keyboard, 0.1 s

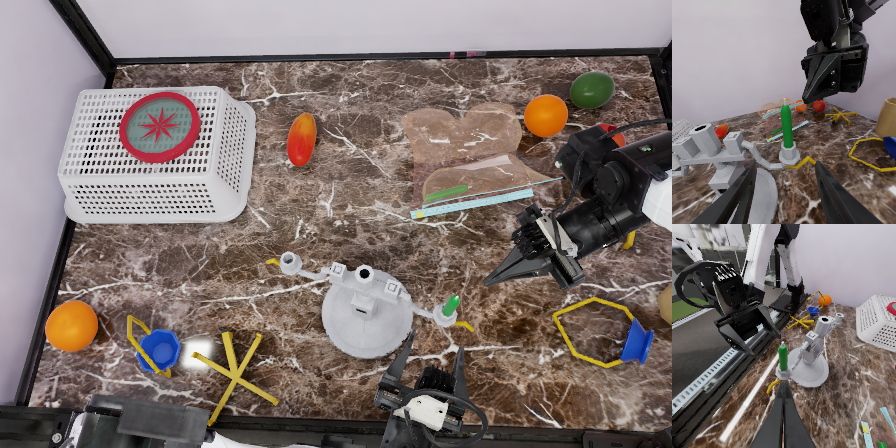R 151 630 201, -85 37 -38, -41 -1 91, 0. L 77 672 126, 35 1 94, 93 8 -35, 59. Camera 850, -7 91 41, 100 7 0

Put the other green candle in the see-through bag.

R> a2 f2 s1 z32 L> d1 f1 w2
